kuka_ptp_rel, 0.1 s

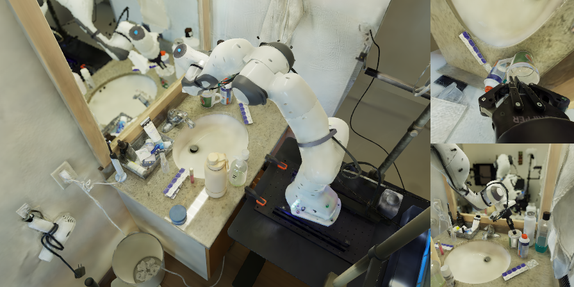R joints 6 41 -25 -96 -17 132 69, 632 -263 127, -13 -46 -88, 93 26 -27, 9. Camera -1 673 1193, 32 -50 -81, -84 -54 0

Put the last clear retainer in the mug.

PTP_REL {A1 -0.08, A2 0.42, A3 0.07, A4 0.06, A5 0.05, A6 0.33, A7 0.15}
GRIP(0.5)
